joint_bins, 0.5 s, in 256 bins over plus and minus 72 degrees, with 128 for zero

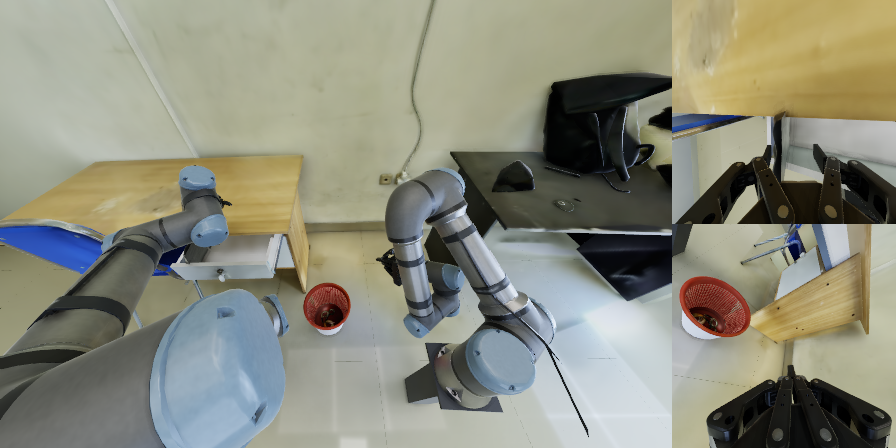R joints -54 -148 -152 89 102 -77, 400 -153 -197, 55 66 -50, 57 14 81, 0. L joints -58 -63 -136 -54 112 32, 312 505 12, 4 47 -88, 6 -88 -47, 67. Camera -111 -2 548, 70 5 -72, 4 -100 -3

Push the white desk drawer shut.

128 128 128 128 128 128 0 129 128 127 130 127 129 74
